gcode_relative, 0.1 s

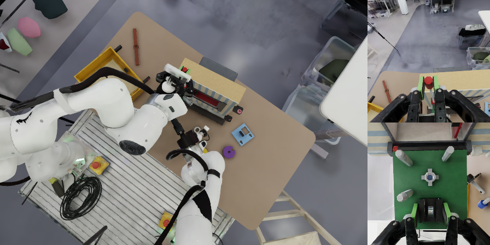R 470 47 189, 40 92 1, 2 0 -100, 45. L 590 60 467, 86 14 -49, 17 -99 1, 16. Camera 361 -111 1267, 11 8 -99, 59 -81 0

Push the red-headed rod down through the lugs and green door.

T1 G91 G1 X0.0 Y0.0 Z0.0 A0.0 B0.0 C0.0 S5.0
T2 G91 G1 X0.0 Y-0.1 Z-2.8 A0.0 B0.0 C0.0 S0.0
